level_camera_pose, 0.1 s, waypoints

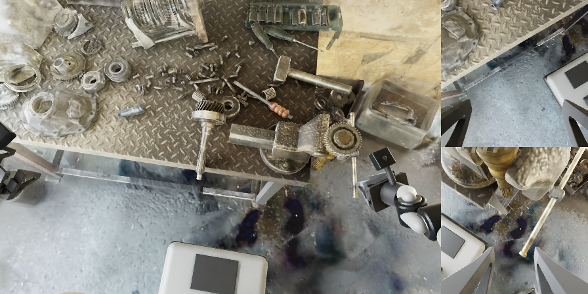R 383 829 204, -21 86 47, 92 1 40, 39. L -456 712 218, 32 86 40, 77 1 -63, 88. Camera 1000, 0 94 34, 100 0 0
R596707301479586547592501540039 L386678304532586540577501437088

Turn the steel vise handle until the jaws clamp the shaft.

R598715298487582555597499525040 L386678304532586540577501436090
